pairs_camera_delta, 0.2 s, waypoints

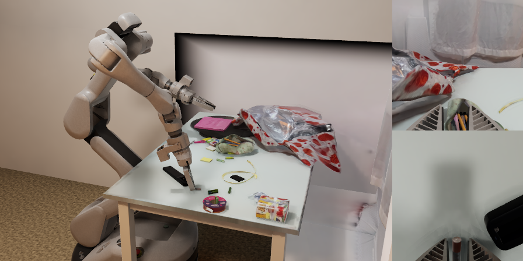R -17 233 1767, 27 90 34, -2 -35 94, 21. L 81 -119 2173, 88 45 -18, -35 31 -88, 26. Camera 845, 0 -94 -34

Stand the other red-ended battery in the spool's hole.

R: position x=+0 y=+4 z=+0 rotation rx=-0.1 ry=+0.1 rz=+0.0 grip=+2 | L: grip=+1
